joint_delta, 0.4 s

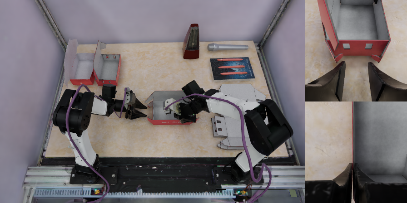R joints 34 93 54 -31 -25 -52, 242 -84 48, 0 53 -85, 100 0 0, 2. L joints -10 108 39 22 75 47, 295 94 48, 0 -98 -19, -100 0 1, 36. Camera -165 19 969, 49 3 -87, 0 -100 -4

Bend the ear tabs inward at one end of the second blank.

R500500500500500500498 L500500497501500496499
